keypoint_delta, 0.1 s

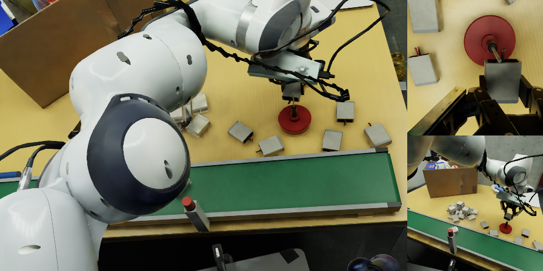R 36 790 590, 1 100 -2, -94 1 34, 41. Camera 871, -19 84 52, 98 22 0

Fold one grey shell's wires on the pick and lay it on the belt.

R510497489461501519536499493
